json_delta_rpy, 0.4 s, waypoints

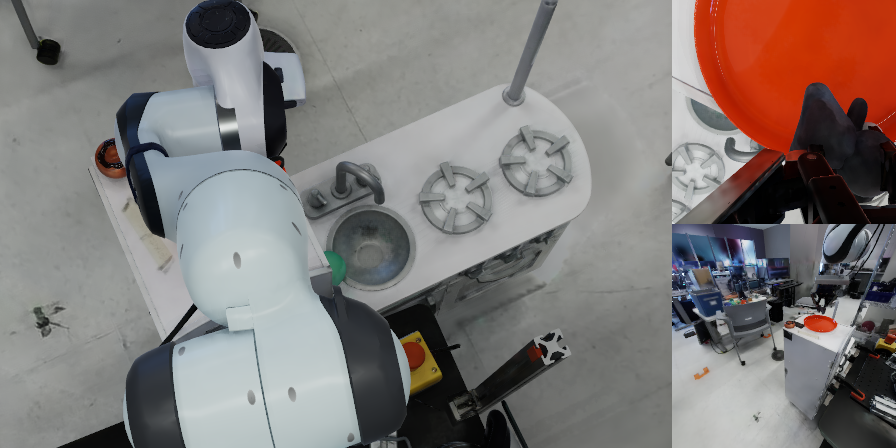R 598 -91 74, 1 1 -100, 81 58 1, 30. Camera 64 -32 1308, 30 -11 -95, -34 -94 0

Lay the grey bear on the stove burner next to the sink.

{"arm": {"position": {"x": -0.6, "y": -5.2, "z": 36.2}, "rotation": {"roll": -0.8, "pitch": 0.6, "yaw": 0.0}, "grip": 0.00}}
